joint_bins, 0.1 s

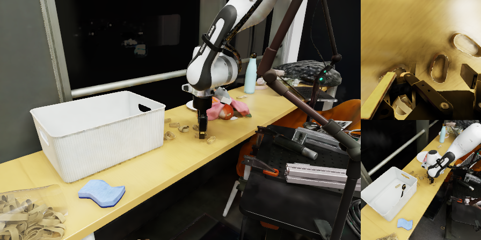R joints 27 41 -25 -119 37 153 -52, 566 -14 16, 0 -1 -100, -44 90 -1, 73. Camera 231 794 430, 44 -82 -38, -88 -47 0

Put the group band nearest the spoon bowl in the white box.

127 127 128 128 128 126 127 97
